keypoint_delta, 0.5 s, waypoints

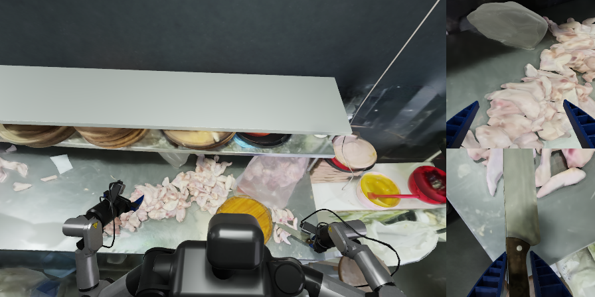R 454 1205 259, -12 99 8, 50 -1 86, 27. L -392 1063 441, 32 59 74, 92 0 -40, 102. Camera 1280, 2 84 55, 100 -2 0

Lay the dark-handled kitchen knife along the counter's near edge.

R502525481510498507469499465
